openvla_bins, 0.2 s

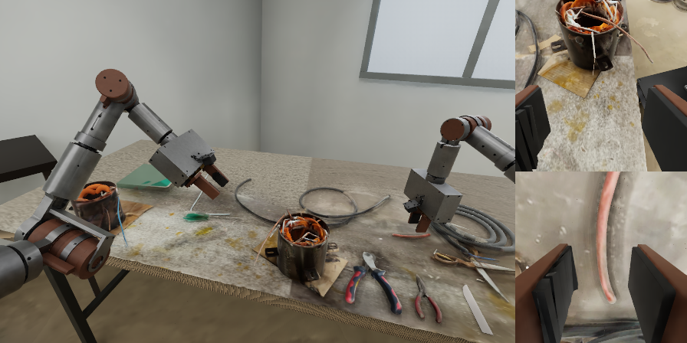R 466 153 714, -2 89 45, 0 -45 89, 30. L -96 36 586, 70 69 15, -24 43 -87, 50. Base. Camera 503, 1 -90 -44

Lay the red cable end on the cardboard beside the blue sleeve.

126 130 130 127 128 128 107 128 128 128 128 128 128 180 128 128 128
